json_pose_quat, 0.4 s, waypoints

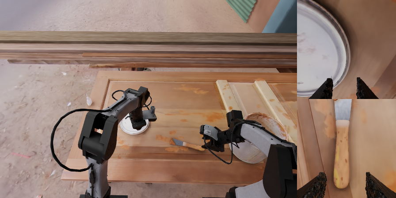R 268 -205 66, 16 54 -83, 96 -26 1, 46. L 350 136 76, 2 0 -100, -94 -35 -1, 28. Camera -85 70 809, 65 1 -76, 2 -100 0
{"right": {"position": [0.268, -0.205, 0.066], "rotation": [0.176, -0.758, -0.581, -0.237], "gripper": 0.046}, "left": {"position": [0.350, 0.136, 0.076], "rotation": [0.002, -0.822, 0.570, -0.008], "gripper": 0.028}}

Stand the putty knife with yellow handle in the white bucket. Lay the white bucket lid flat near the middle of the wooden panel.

{"right": {"position": [0.263, -0.204, 0.065], "rotation": [0.186, -0.760, -0.578, -0.230], "gripper": 0.045}, "left": {"position": [0.351, 0.132, 0.069], "rotation": [0.002, -0.822, 0.569, -0.013]}}
